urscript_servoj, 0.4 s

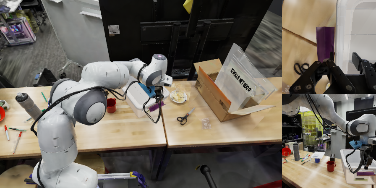R joints -19 20 -26 -103 11 122 14, 477 -423 171, -1 1 -100, 89 46 0, 46. Camera -181 -277 976, 66 -5 -75, -7 -100 1
servoj([-0.3234, 0.3444, -0.4478, -1.8017, 0.1857, 2.1364, 0.2491])
rq_move(122)

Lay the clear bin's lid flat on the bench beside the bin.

servoj([-0.3257, 0.3445, -0.4463, -1.8111, 0.1905, 2.1476, 0.2237])
